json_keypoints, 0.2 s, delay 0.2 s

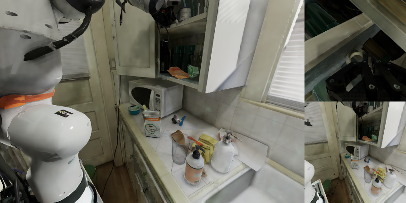R 769 215 709, 83 41 -38, -4 72 69, 11. Camera 16 -365 511, 66 66 -37, 71 -71 0
{"arm": {"points": [669.0, 166.2, 754.7, 769.4, 203.7, 698.6, 768.2, 225.9, 719.8]}}

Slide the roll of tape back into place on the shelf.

{"arm": {"points": [670.0, 165.8, 755.7, 770.6, 196.8, 693.7, 769.4, 230.0, 725.2]}}
